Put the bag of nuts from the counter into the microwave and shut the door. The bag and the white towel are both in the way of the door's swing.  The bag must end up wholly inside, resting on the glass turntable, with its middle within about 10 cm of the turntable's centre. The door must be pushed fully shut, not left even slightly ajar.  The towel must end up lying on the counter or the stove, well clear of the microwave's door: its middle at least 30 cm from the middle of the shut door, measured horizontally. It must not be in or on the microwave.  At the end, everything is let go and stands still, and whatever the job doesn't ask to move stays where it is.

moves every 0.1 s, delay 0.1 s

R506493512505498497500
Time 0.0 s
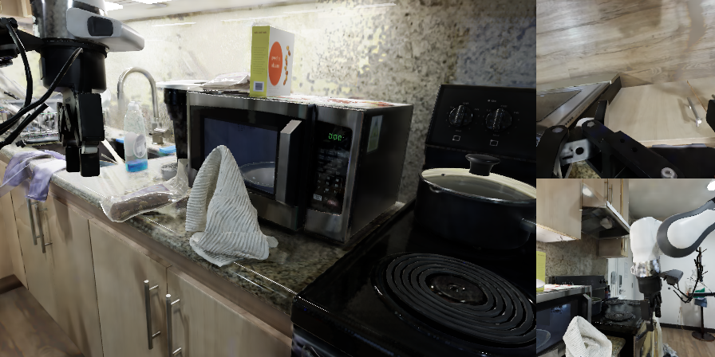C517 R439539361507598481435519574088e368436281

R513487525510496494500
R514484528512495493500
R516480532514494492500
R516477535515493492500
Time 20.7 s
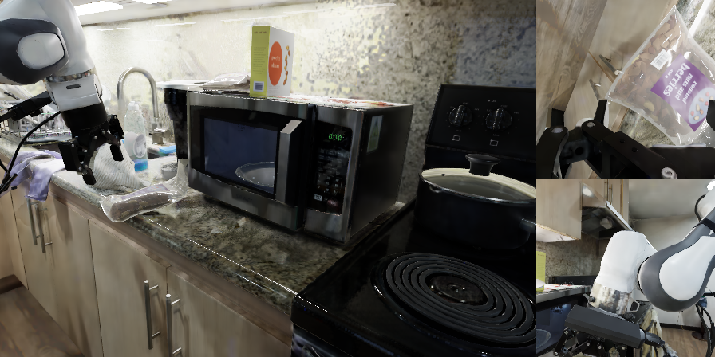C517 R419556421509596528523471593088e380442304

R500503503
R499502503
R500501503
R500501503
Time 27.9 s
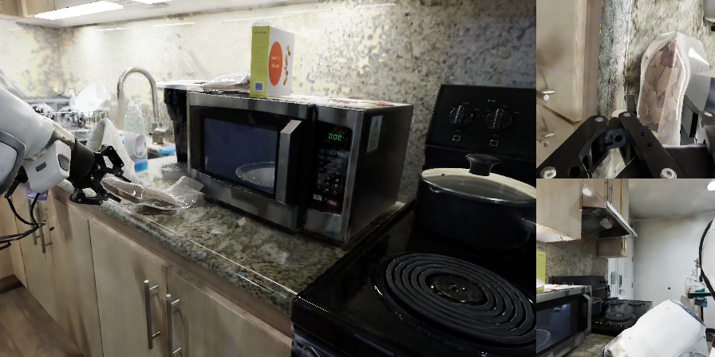C517 R421569434537566566533425557042e367456329

R501501502
R500507500
R499511499
R498514498
R498514498
R498516497
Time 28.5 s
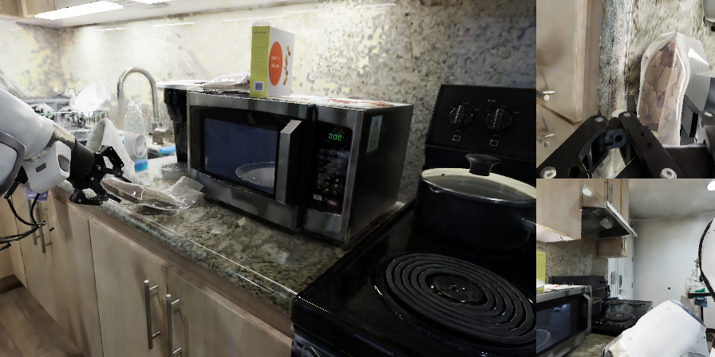C517 R421569434537565566532424557042e368456329

R498518496
R498521495
R497523495
R497524494
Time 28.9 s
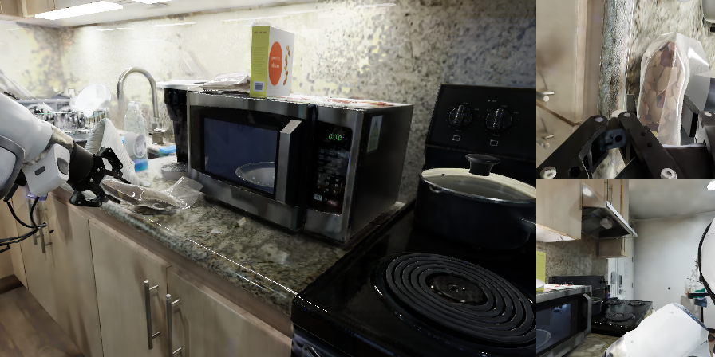C517 R421570434537564567532423556042e368457330

R498523494
R498522494
R498522494497501501540
R499521494497501501540
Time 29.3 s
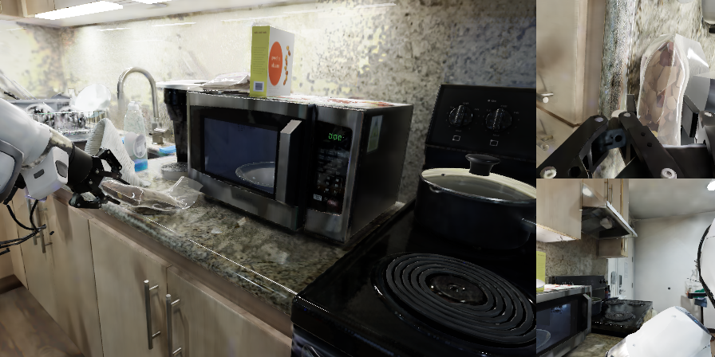C517 R420570434538563567531423555042e368457331

R499521494497501501540
R499519495497501501537
R500514498498501500528
R501507501499500500519
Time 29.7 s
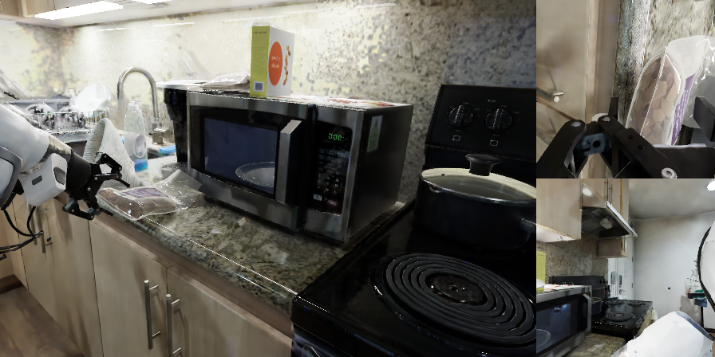C517 R420575432537565566532424557074e368458332

R501501503500500500509
R501498504
R501497504
R501498503
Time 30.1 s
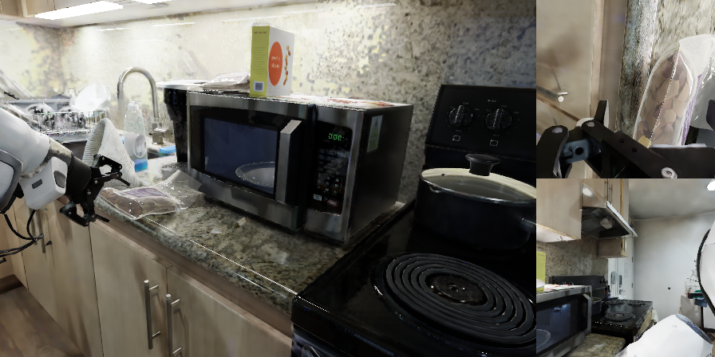C517 R420576432537566565533425557088e368459333

hold
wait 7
R504502502
R508504503499501500500
R510505504
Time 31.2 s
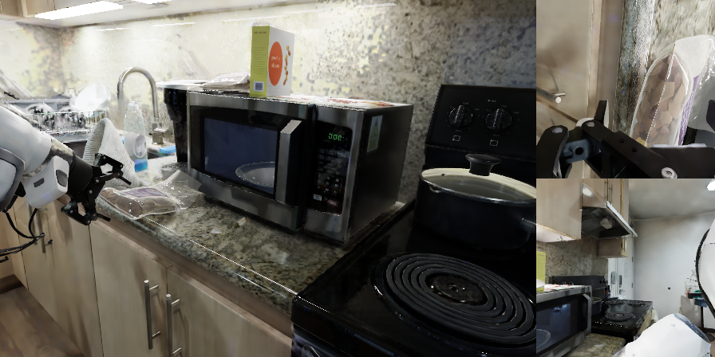C517 R420576433537566565533425557088e368459333

R508504504
R507504504500501500500
R506504504
R507504504500502501500
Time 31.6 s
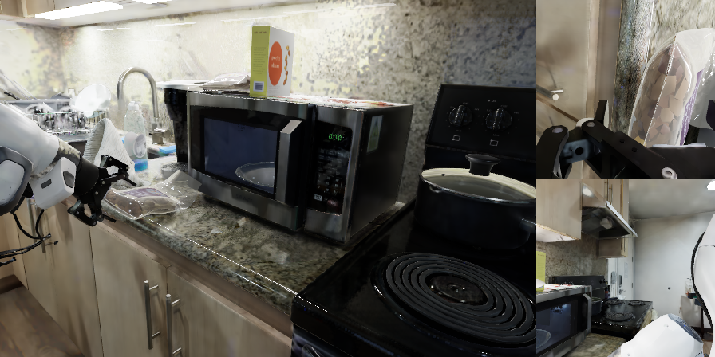C517 R423577434538566564533425558088e369461334

R508504505
R506503504
R504502503
R501501502
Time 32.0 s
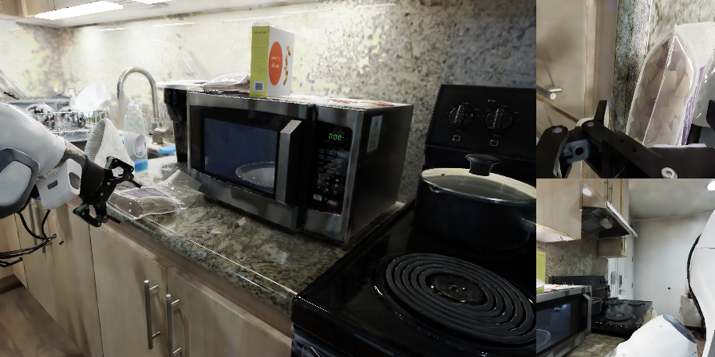C517 R425578435539567564534426557088e369462335

R499501501500500500460
R499501501500500500460
R499501500500500500460
R499500500500500500460
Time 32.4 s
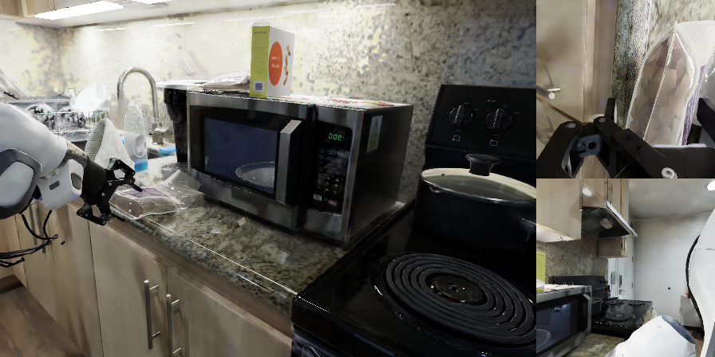C517 R426578435539567564534426557070e370462335

R499501500500500500460
R498503497499500501460
R498505495499501501460
R498505495498500501460e495500500
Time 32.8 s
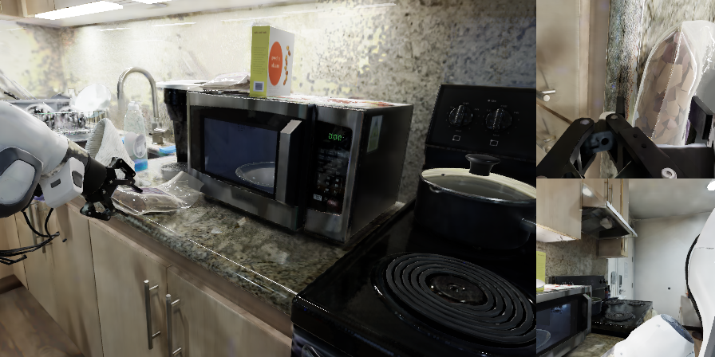C517 R426577436539566564534425556059e370462335

R498505495498500501460
R498505495
R498505495
R498505495
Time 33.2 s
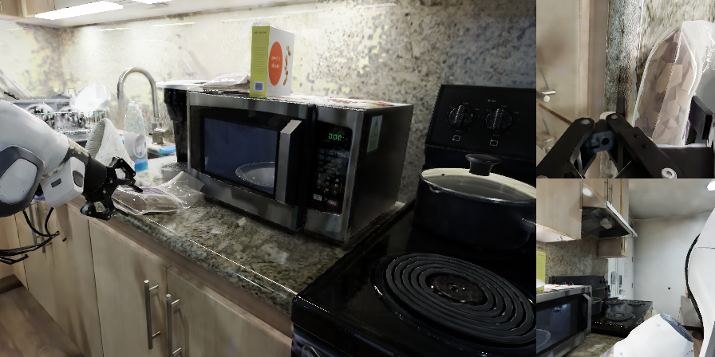C517 R426577436538566564535425556059e369462335

R498506495
R498506495
R498506495
R499506495
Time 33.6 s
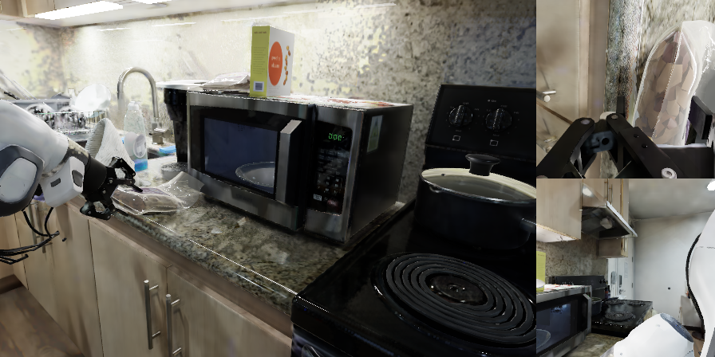C517 R426577436539566564535425556059e368462335

R499506495
R499506495
R498506495
R498506495
R498506495
R498494496
R498483496
R497471491498496500490
R495460486498492501490
R494455474498484501460
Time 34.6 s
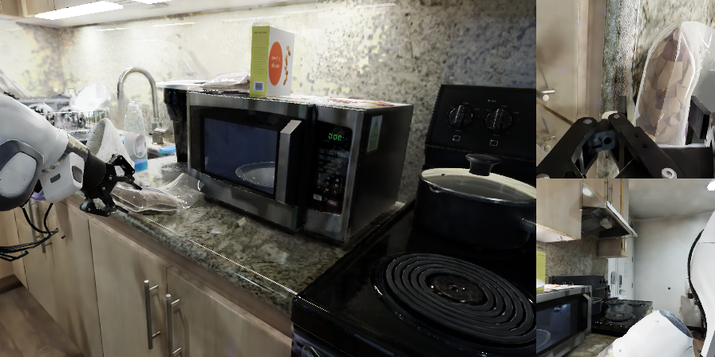C517 R425574436538567564534426558055e369460333

R495453463498479501460
R506456455499481501460
R516457452500486500460
R520460456502491500460
